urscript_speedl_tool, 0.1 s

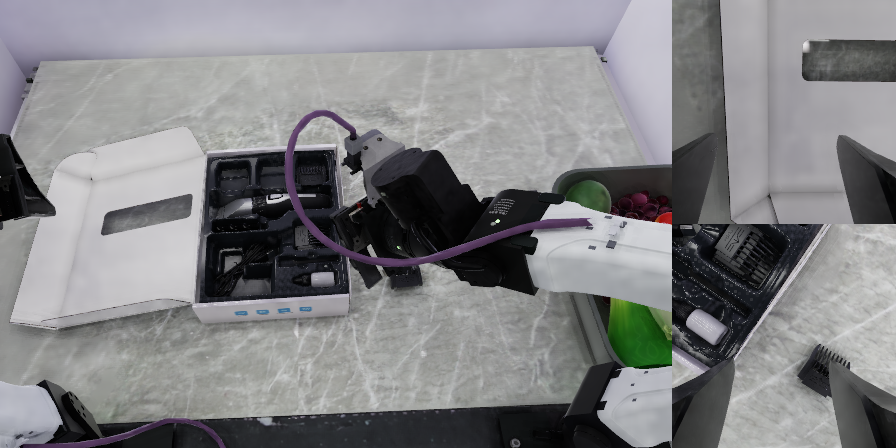R 48 589 359, -44 68 58, 79 -2 61, 66. L -425 572 399, 17 77 61, 96 -27 6, 83. Camera 701, 0 83 55, 100 0 0

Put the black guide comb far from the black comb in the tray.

speedl(in_tool([-0.113, 0.056, 0.008, -0.94, 0.03, 0.82]), a=5) # right
rq_move(44) # right
speedl(in_tool([0.000, 0.000, 0.000, 0.00, 0.00, 0.00]), a=5) # left
rq_move(4) # left
